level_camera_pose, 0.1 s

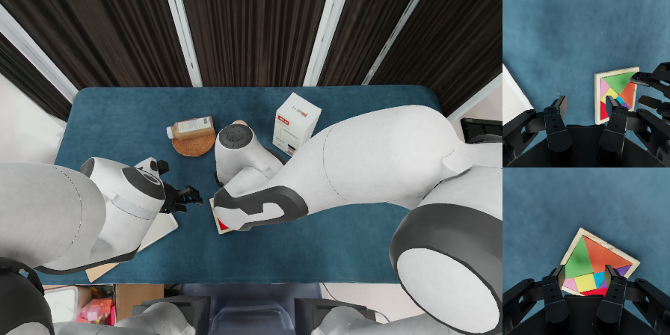R -52 798 246, -7 99 -8, 75 -1 -67, 54. L -180 785 218, 45 89 5, 86 -45 25, 54. Camera 856, 0 92 40, 100 0 0
R487700312493599492575499433054 L455696304545589505586455525054

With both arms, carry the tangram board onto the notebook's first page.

R491699310479598495592518465054 L462698303543590510586455525054
